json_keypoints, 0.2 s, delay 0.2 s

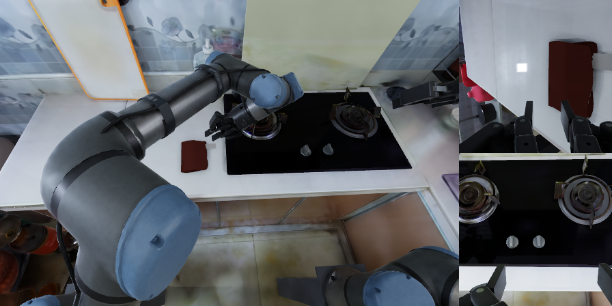R 379 -449 374, 48 0 -88, 0 -100 0, 88. L 493 18 128, -4 77 -64, 3 -64 -77, 30. Camera 69 -3 701, 52 -6 -85, -6 -100 3
{"right": {"points": [321.3, -449.7, 479.0, 379.3, -395.6, 374.1, 379.5, -503.2, 373.9]}, "left": {"points": [497.1, -73.6, 204.7, 493.2, 2.4, 108.6, 491.9, 34.4, 146.9]}}

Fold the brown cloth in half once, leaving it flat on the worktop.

{"left": {"points": [496.8, -65.4, 239.4, 493.2, 1.0, 136.5, 491.9, 36.7, 171.7]}}
